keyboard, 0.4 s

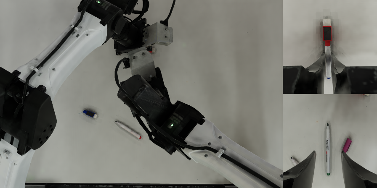R 3 661 125, -25 76 59, 92 0 39, 43. L -24 717 269, 46 89 0, 1 0 -100, 8. Camera 736, 0 98 18, 100 0 0

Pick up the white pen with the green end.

R> a2 f19 s1 x18 L> x8
